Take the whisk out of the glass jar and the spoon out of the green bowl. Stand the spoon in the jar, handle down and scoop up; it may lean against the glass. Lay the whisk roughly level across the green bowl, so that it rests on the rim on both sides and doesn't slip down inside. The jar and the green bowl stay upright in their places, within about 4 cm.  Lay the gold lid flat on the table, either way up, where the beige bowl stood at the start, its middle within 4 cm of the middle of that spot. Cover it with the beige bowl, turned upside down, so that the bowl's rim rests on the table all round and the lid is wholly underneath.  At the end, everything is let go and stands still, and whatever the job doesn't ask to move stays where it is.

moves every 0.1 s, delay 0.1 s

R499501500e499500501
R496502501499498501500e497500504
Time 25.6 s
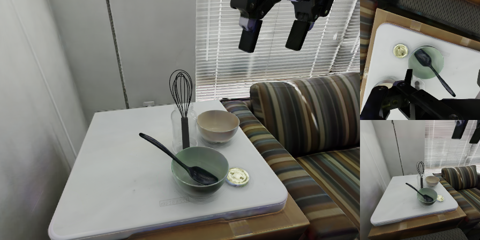C531 R529517319486599503412490453087e637416260

R492505502497496502500e494499509
R488508504495495503500e490499515
R485512507495493504500e486500519
R482514508495492505500e483501521
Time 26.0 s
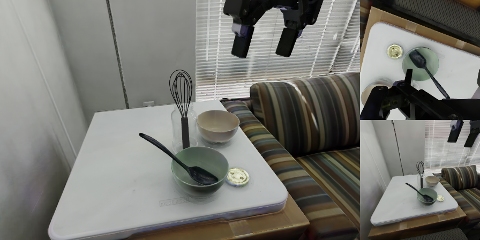C531 R526520320484599498416485448087e634416264

R482517510495492506500e481502522
R481521514495491506500e477504524
R481526518496490506500e473506525
R482530521497491506500e470508525
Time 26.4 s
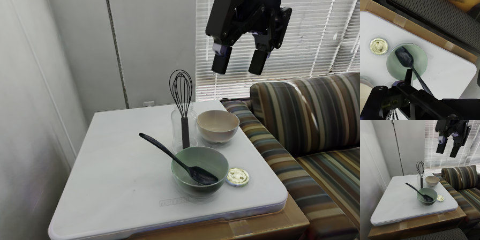C531 R519528325477597489424475439087e626417273

R484533524499491506500e469510523
R487536527501491505500e468512521
R490539531503491504500e465515519
R494541535505491504500e464518516
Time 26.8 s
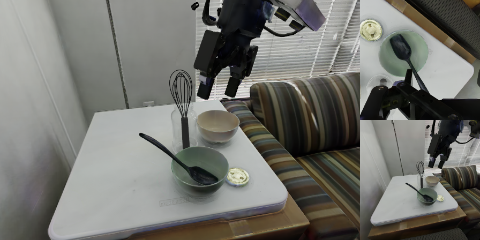C531 R514543335473595485435471430087e613421283

R498542537506492503500e464519513
R502541538508492502500e465521510
R505539539510491500500e466522507
R508536540511491499500e468523504
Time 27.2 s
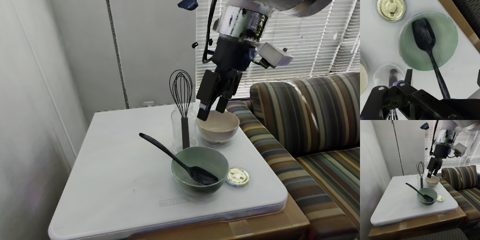C531 R514561351472596492446477419087e598430289

R511532540512491498500e470523502
R512527539512491498500e472523499
R512522536512491497500e475521497
R511517533512491496500e478520496
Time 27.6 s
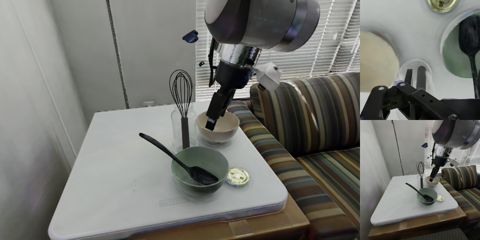C531 R520574367476597505457493410087e586439290

R511513530511492496500e481518496
R510509525509494497500e484515495
R507505521508495498500e488512496
R504502515506496498500e492509497
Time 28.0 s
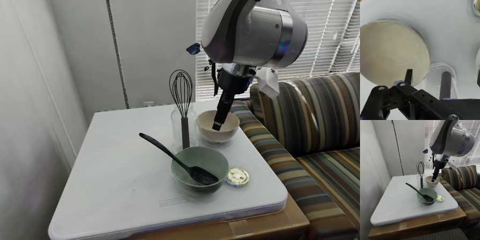C531 R525580378480597516467509406087e579446289

R502501508503497498500e495505498
R500499503e498502498
hold
hold
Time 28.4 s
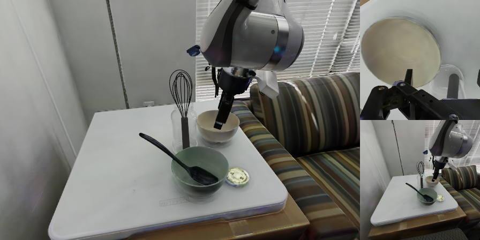C531 R525580381481596520471514405087e577448288

hold
hold
R498511502501500500460
R496521503500500500460
R496520504500501501460
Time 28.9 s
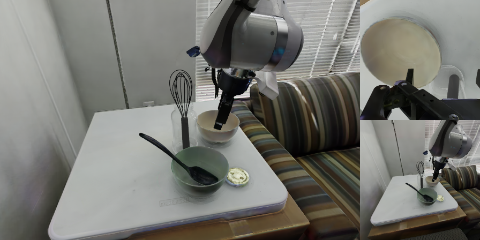C531 R525582381482596520471514405080e576449288

R496515505500500501460
R496509503500500501470
R496512502500500501480
R497510502501500500490
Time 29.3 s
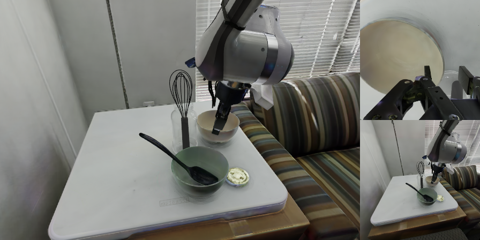C531 R524589383481596519471514405039e574454291

R497506503
R498505502
R498508502
R498508502
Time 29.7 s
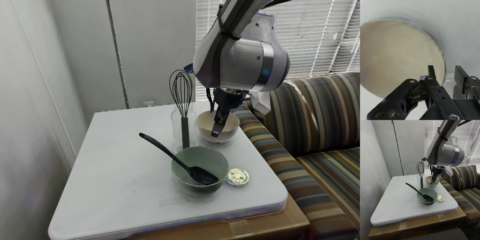C531 R524592383482596520471514405033e572457292

R497507503
R497505502
R498503501
hold
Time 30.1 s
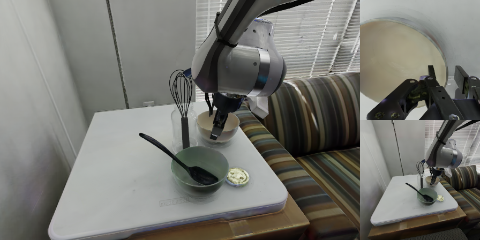C531 R523595384482596520471514405033e571459293

hold
hold
R500500501500500501466
R500499501500500501466
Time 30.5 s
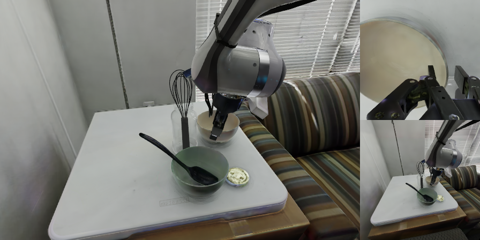C531 R523595384481596520471514405032e571459293

R500499501500500500469
R499499499500500500480
R500500499500500500490
R501500501500501500495
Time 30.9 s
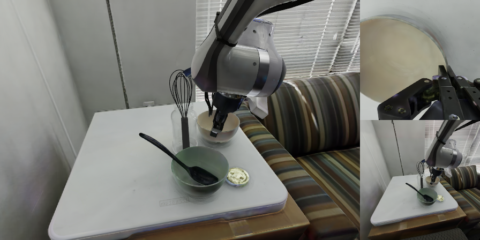C531 R522595384481596520471514405005e571459293

R501495501500500500495
R500491500
R499485499
R501483499
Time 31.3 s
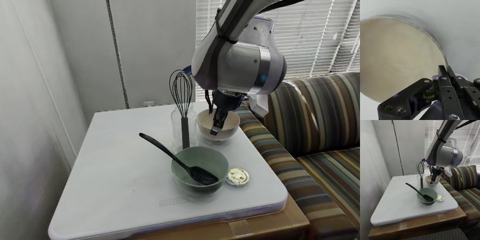C531 R523592384481596520471514405004e572458293

R501490499
R501497499
hold
hold
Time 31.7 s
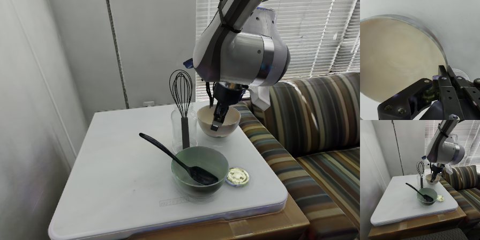C531 R523589384481596520471514405004e573455292

hold
hold
hold
R501500515
R503500530
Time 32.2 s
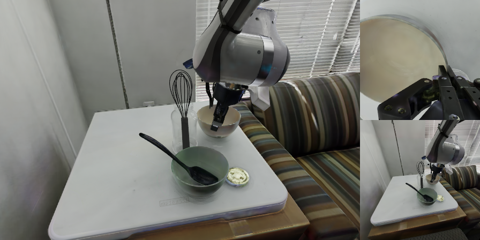C531 R523589385481596520471514405004e573456293

R503501536
R503502534
R501501532
R501501531
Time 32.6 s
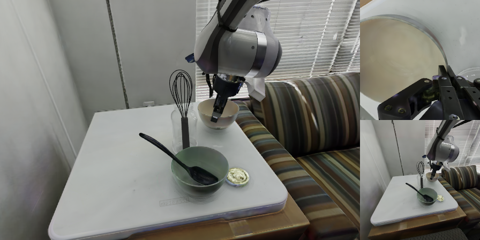C531 R524589398481596520471514405004e573460299

R502502530499501500496
R501502525
R500503521
R500503517
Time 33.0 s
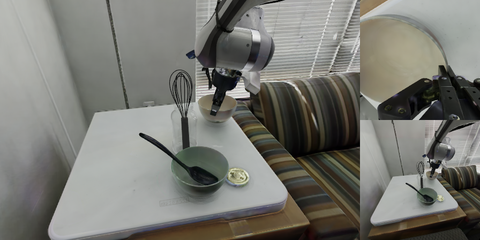C531 R525589410481596520470514406004e573466305

R500502512
R500504508
R500506505
R500508505
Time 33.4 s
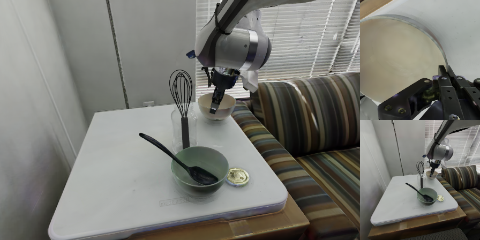C531 R526591415481596520470514406004e574469308

R499507505
R499506505
R500506504
R500505503
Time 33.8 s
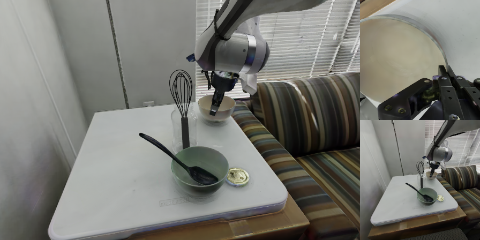C531 R526593416482596520470514406004e573472310

R499502502
hold
hold
hold
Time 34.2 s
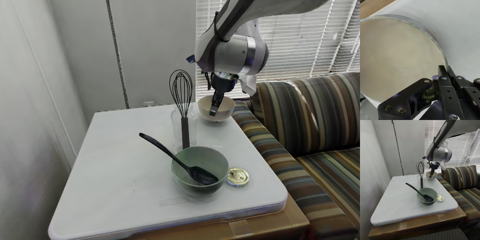C531 R526594417481596520470514406004e573473311

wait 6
R500500500500500500540
R500500500500500500540
R500500500500500500540
R500500499499500500540
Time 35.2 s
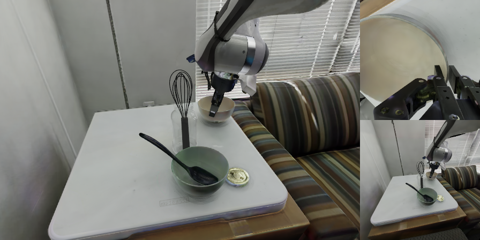C531 R526594417481596520470514406020e574472310

R505484488499500500540
R509467478499500500540
R510470466498500499539
R509488461498500498530
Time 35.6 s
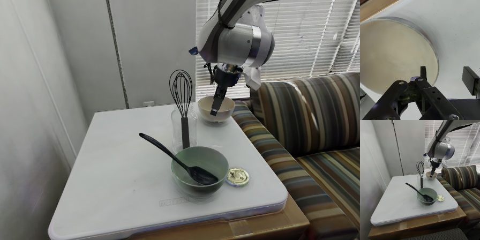C531 R527586412480596518470512405059e575466307

R509504467499500498520
R508502468499500499510
R505496465497500500500
R507498466
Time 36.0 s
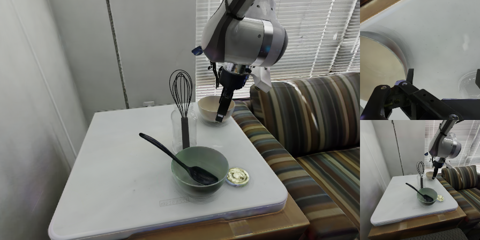C531 R530585397482597515471510405084e575457299

R507503466499500499500
R506504465499500500500
R506502466498500500500
R507502467498500500500
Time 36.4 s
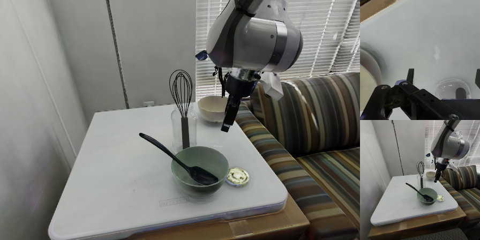C531 R532586383482598513471507405084e577450293

R507504466498501499500
R506506467498501499500
R505506467
R506505468498500500500
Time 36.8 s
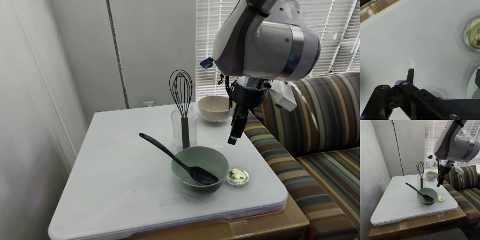C531 R534588370483598510470504405084e579446288

R507505469
R504502481
R502503486499500500500
R503504486
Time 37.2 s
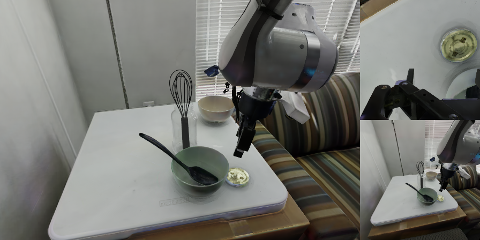C531 R536590359483598508470502405084e580443285

R504503484
R503501487
R501501489499500500500
R502502492
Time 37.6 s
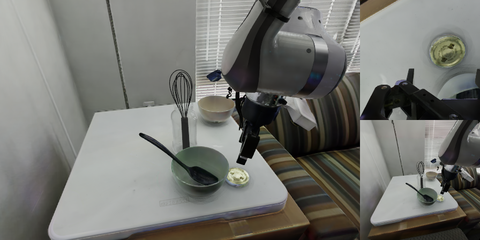C531 R537591354483598506470501405084e580442284

R502501493
R502501492
R501501491
R502501493
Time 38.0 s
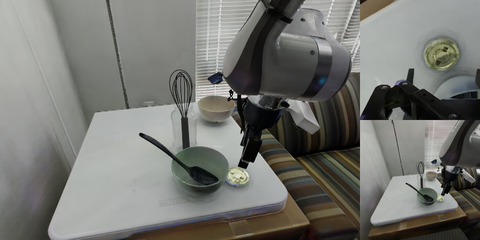C531 R537592351483598505470500405084e581442283

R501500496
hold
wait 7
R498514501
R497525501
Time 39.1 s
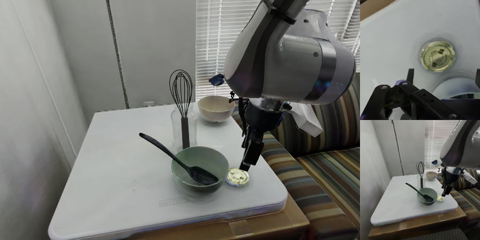C531 R537592349483598506470500405084e580442283

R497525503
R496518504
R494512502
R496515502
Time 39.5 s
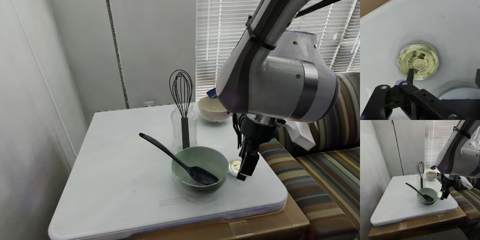C531 R536601350483598506470500405084e576448286

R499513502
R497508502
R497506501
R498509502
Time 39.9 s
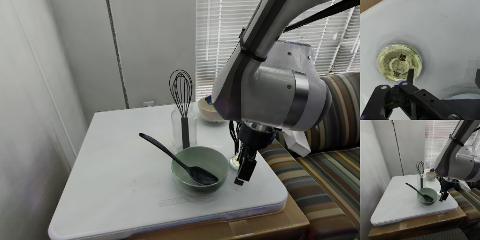C531 R535605350483598506470500405084e574451287

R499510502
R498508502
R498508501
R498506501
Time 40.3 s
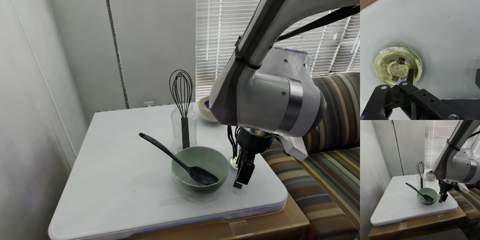C531 R535608350483598506470500405084e573454288

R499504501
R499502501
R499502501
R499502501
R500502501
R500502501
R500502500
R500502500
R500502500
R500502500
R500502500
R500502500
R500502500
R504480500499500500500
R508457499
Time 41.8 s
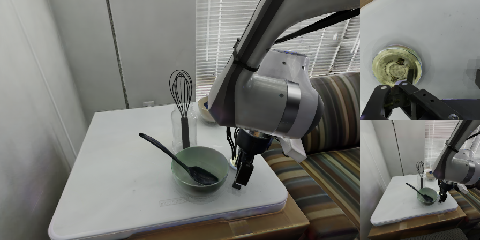C531 R535608350483598506470501405084e573453288

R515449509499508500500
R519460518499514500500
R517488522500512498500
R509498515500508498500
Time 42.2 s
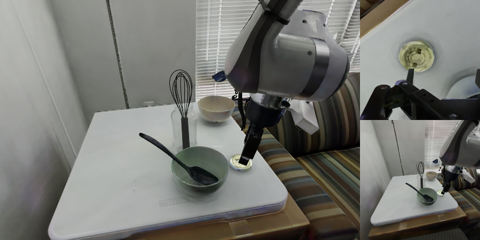C531 R540592356483598507458500409084e580443285

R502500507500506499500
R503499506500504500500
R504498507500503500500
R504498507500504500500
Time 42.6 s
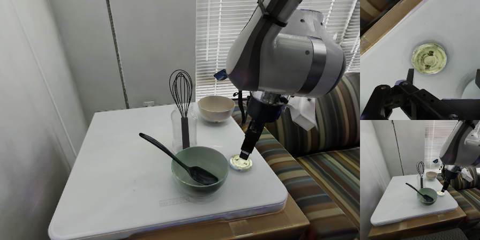C531 R542592360485599508451500413084e580444286

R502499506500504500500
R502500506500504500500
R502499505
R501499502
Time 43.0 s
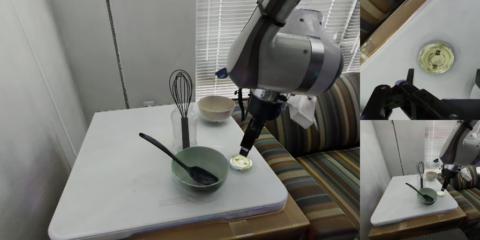C531 R544592363485599509447500415084e579444286

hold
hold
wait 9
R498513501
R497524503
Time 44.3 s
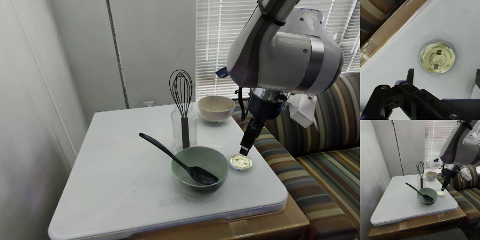C531 R544593363485598509446500416084e579445287

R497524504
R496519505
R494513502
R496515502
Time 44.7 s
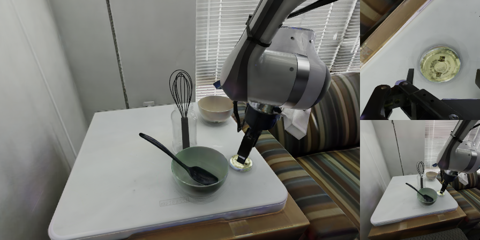C531 R542601364485599509446500416084e575451290

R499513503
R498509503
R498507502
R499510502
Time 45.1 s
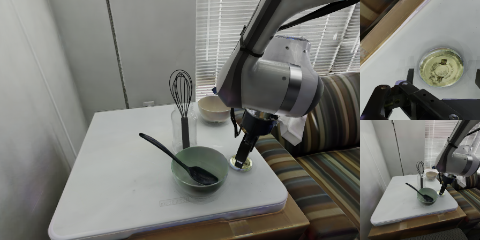C531 R542605364485599509446500416084e573454291

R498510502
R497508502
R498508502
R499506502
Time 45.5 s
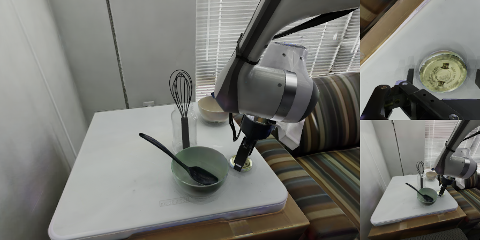C531 R541608364486599509446500416084e572457292

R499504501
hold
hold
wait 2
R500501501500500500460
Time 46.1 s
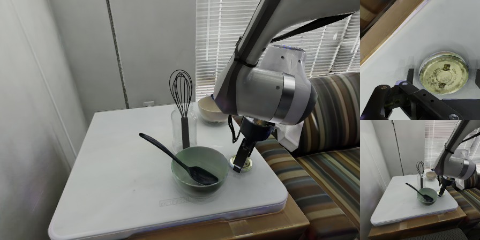C531 R541609364485599509446500416084e572458293

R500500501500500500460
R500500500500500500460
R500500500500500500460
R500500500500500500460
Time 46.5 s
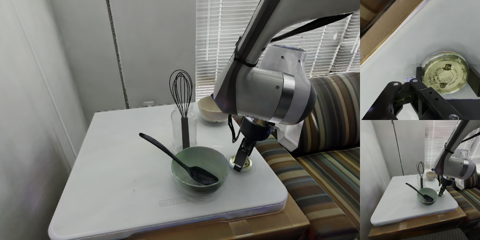C531 R541609365485598509446500416064e572458293

R500500500500500500460
R500495500500500500460
R500491500
R500483500
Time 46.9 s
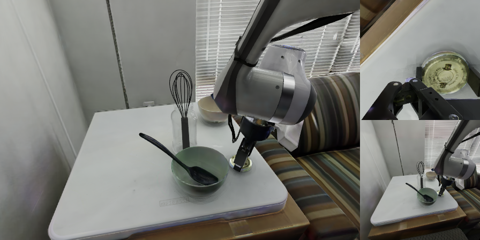C531 R541609365485598509446500416064e572457293

R501479498
R501486498
R501495498
R501502500
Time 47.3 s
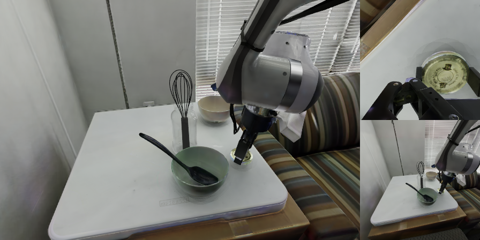C531 R541602365485598509447500415064e574453291

hold
hold
hold
hold
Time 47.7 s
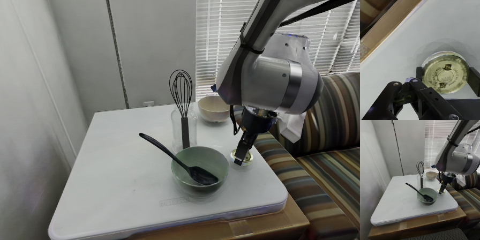C531 R541603365485598509446500416064e574453291

hold
R496499514500503500490
R492499528500506500490
R489501538500507500490
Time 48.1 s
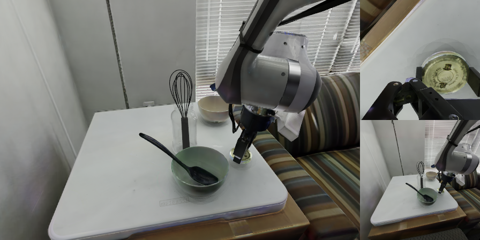C531 R540602368485598510444500417064e574454291

R493503524500504499490
R493502522500504499490
R491500526500506500490
R489500536500507500490
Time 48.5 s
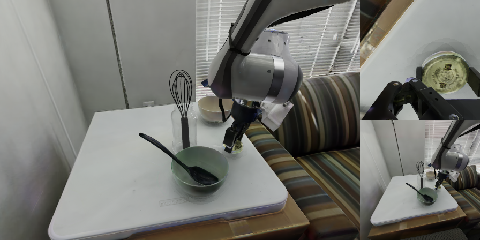C531 R537602379487598511437500422064e571460294

R494502525499505500490
R493503521500504500490
R492503521500505500490
R492504525500505500490
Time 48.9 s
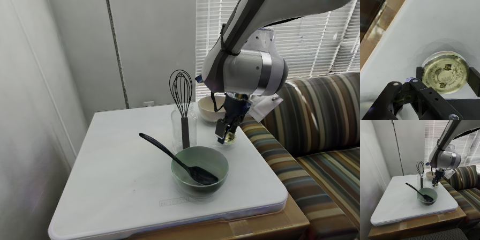C531 R534603390487598512431500427064e570466298

R495505521499503500490
R496502514500502500490
R496505508
R497509504
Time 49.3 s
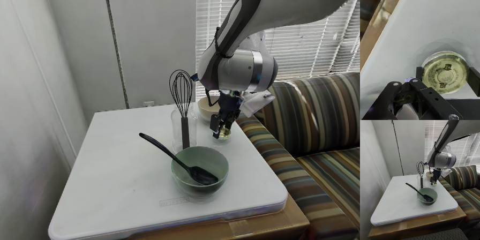C531 R531604398488599512428500431064e569471301

R499510504500501500490
R499508505
R498506505
R498508504500501501490
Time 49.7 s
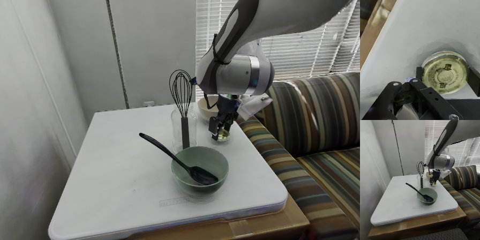C531 R531607399489599512427500431064e569474302

R498508504
R498505503
R498502501
hold
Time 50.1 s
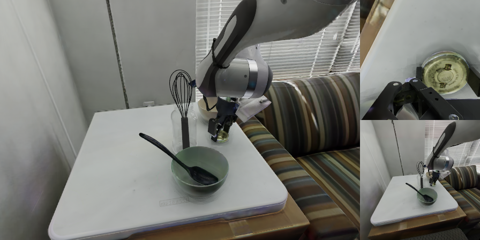C531 R531609400489599512427500432064e568476304

hold
hold
hold
R500501500500500500518
R500500501500500500518
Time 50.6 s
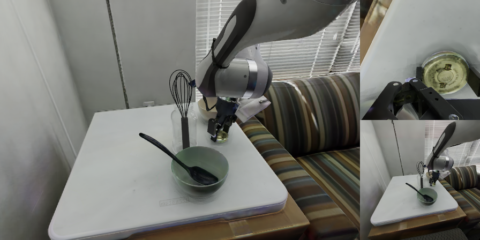C531 R530609400488599512427500432064e568476304

R500500501500500500518
R500500501500500500512
R500477500501500502500
R500454500502499503500
